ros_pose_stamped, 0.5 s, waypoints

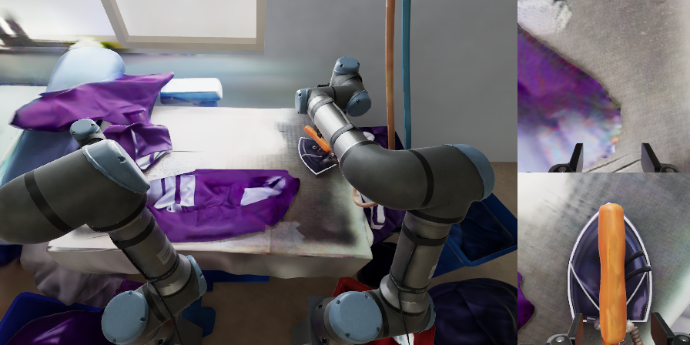R 676 -323 170, 0 0 -100, 51 -86 0, 62. L 491 490 66, 0 0 -100, 24 97 0, 55. Camera -82 -28 992, 56 -2 -83, -1 -100 2
right_pose: {position: {x: 0.6761, y: -0.3230, z: 0.1696}, orientation: {x: 0.965, y: 0.262, z: -0.001, w: 0.001}}
right_gripper: {position: 0.0618}
left_pose: {position: {x: 0.4911, y: 0.4897, z: 0.0656}, orientation: {x: -0.122, y: -0.992, z: -0.002, w: 0.002}}
left_gripper: {position: 0.0547}

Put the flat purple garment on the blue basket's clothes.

right_pose: {position: {x: 0.6755, y: -0.3238, z: 0.2363}, orientation: {x: 0.965, y: 0.262, z: -0.001, w: 0.001}}
right_gripper: {position: 0.0623}
left_pose: {position: {x: 0.4891, y: 0.4876, z: 0.0203}, orientation: {x: -0.118, y: -0.993, z: -0.002, w: 0.001}}
left_gripper: {position: 0.0152}
